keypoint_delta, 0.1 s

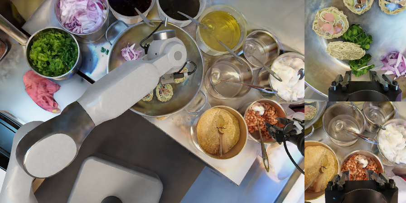R 437 766 11, 0 95 30, 93 -11 34, 38. L 85 897 284, -1 93 36, -98 6 -18, 39. Camera 949, 8 99 9, 100 -8 0

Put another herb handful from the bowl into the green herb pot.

R500500500496501498504500501 L501499499504500503495500501
